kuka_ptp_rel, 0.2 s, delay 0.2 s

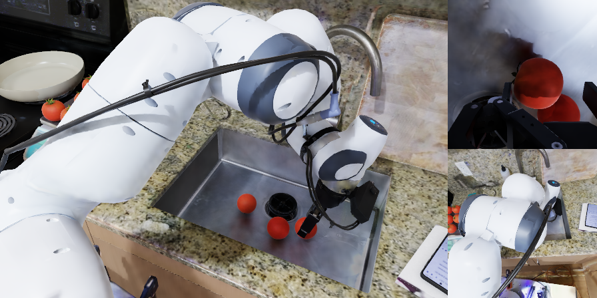R joints -20 48 1 -102 14 136 -119, 556 -167 49, -14 23 -96, -99 0 14, 78. Camera -92 -307 825, 66 41 -63, 53 -85 0

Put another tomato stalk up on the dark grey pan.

PTP_REL {A1 -0.02, A2 -0.07, A3 0.02, A4 -0.11, A5 0.00, A6 0.04, A7 0.00}
GRIP(77.5)
